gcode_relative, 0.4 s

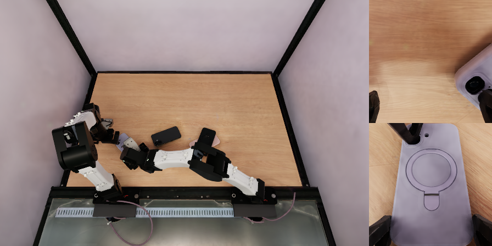R 200 253 25, 51 48 -71, 70 -71 3, 76. L 260 393 24, -1 0 -100, -3 -100 0, 93. Camera -162 10 962, 49 -1 -87, 0 -100 1

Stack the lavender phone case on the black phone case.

T1 G91 G1 X0.3 Y-0.1 Z4.6 A-2.6 B2.1 C-0.1 S35.5
T2 G91 G1 X0.2 Y0.6 Z-0.3 A0.0 B-0.1 C0.0 S93.8
